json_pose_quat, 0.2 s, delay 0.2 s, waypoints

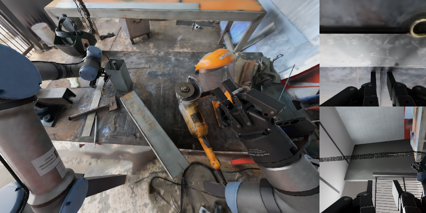R 305 -122 442, 81 53 22, 12 22 -97, 30. L 651 578 15, -8 49 -87, -99 -14 1, 18. Camera 129 8 655, 49 7 -87, 7 -100 -3
{"right": {"position": [0.305, -0.122, 0.442], "rotation": [0.709, -0.530, 0.327, -0.332], "gripper": 0.030}, "left": {"position": [0.651, 0.578, 0.015], "rotation": [0.167, -0.727, 0.636, 0.198], "gripper": 0.018}}

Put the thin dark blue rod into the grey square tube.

{"right": {"position": [0.306, -0.123, 0.441], "rotation": [0.707, -0.533, 0.327, -0.332]}, "left": {"position": [0.651, 0.578, 0.024], "rotation": [0.166, -0.726, 0.637, 0.198], "gripper": 0.000}}
